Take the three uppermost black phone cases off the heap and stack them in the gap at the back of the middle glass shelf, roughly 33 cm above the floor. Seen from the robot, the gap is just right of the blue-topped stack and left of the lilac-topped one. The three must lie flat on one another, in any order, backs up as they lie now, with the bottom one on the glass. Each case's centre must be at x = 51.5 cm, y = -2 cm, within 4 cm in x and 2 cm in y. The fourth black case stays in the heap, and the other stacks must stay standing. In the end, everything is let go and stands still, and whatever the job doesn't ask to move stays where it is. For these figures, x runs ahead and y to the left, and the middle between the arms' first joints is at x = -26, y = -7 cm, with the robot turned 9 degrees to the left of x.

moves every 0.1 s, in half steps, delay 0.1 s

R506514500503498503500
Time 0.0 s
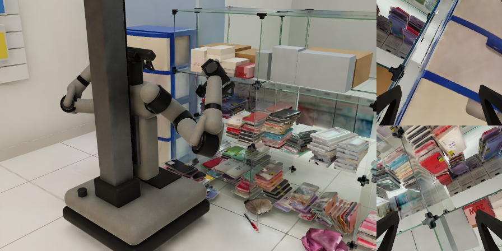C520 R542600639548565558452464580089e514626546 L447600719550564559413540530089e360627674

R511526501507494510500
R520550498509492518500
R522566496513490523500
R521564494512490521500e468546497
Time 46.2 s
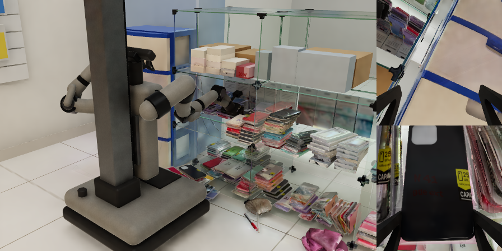C520 R570667746550571550571500430077e495633659 L447600719550564559413540530089e360627674

hold
hold
hold
R500500500500500500514
R500500500500500500506
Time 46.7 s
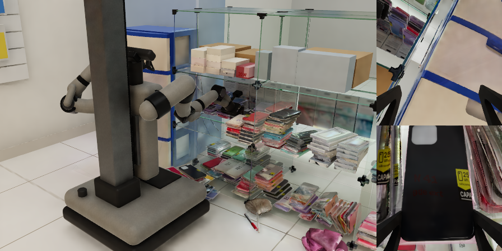C520 R570667746550571550571500429077e495633659 L447600719550564559413540530089e360627674

hold
hold
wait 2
R495492495
R489484491
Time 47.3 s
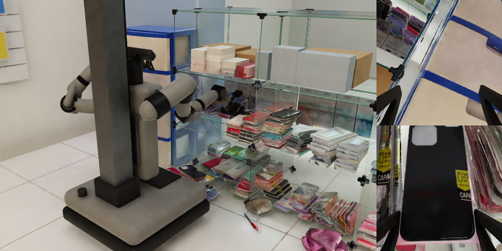C520 R570666746550571550571500429083e495634658 L447600719550564559413540530089e360627674

R472472483501502498500
R457468475503502497500
R447482474511494495500
R453494472518488491500
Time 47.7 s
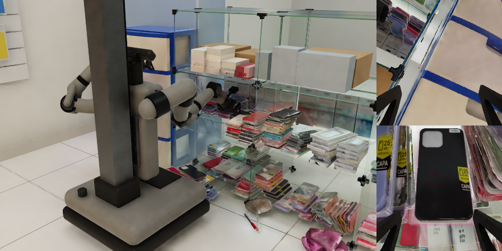C520 R563659744552567553572500430083e491640656 L447600719550564559413540530089e360627674

R461510465518486489507
R469520463512488492507
R473510472510490493505
R477496484512490492500
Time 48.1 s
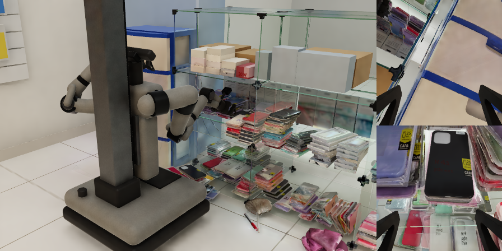C520 R556658737553557563577500436088e486654646 L447600719550564559413540530089e360627674

R480494487510494493500
R484500488505496496500
R487500489503498497500
R489494491505498496500
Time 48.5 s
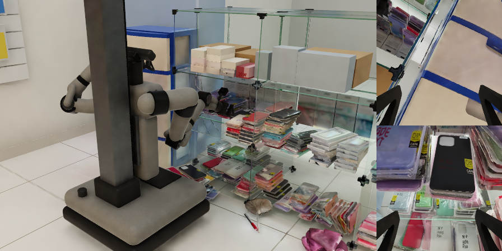C520 R553657735553551568579500439088e485659640 L447600719550564559413540530089e360627674

R487494491505498496500
R488496489505500496500
R491498492
R498498494
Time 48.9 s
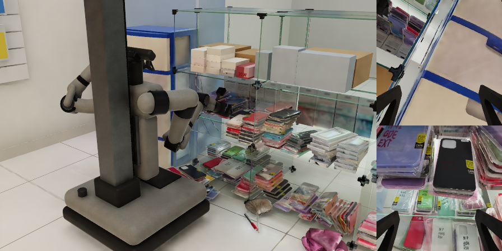C520 R550656734553547570580500440088e484661637 L447600719550564559413540530089e360627674

R501498496
R501496498
R501496498
R501496498
hold
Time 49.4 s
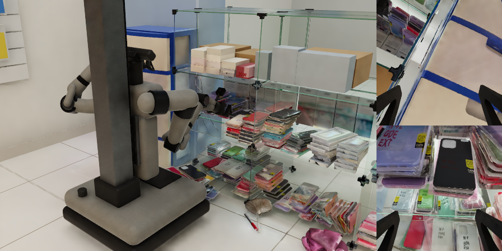C520 R550656734553547570580500440088e483661637 L447600719550564559413540530089e360627674

hold
hold
hold
hold
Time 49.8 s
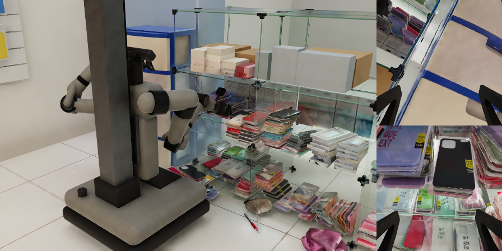C520 R550656734553547570580500440088e483661637 L447600719550564559413540530089e360627674

hold
hold
hold
hold
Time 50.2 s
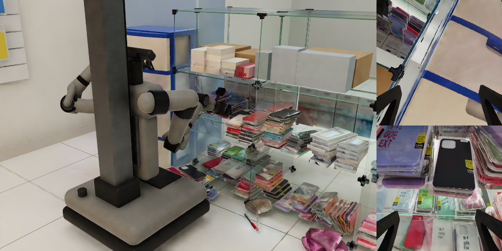C520 R550656734553547570580500440088e483661637 L447600719550564559413540530089e360627674

hold
hold
hold
hold
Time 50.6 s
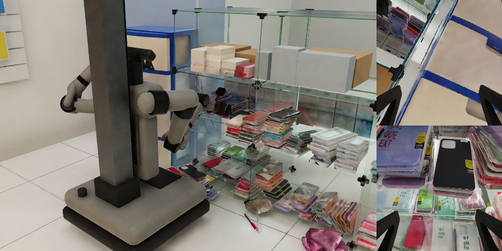C520 R550656734553547570580500440088e483661637 L447600719550564559413540530089e360627674

done
